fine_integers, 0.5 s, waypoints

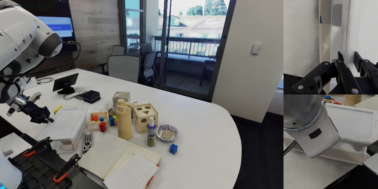R 343 321 115, 37 -52 -77, 44 -63 64, 24. Camera -10 -539 653, 78 45 -44, 49 -87 -1
34258,32115,11498,23536,7463,2784,2425

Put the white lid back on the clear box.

33773,32731,12009,23564,7493,2702,4454
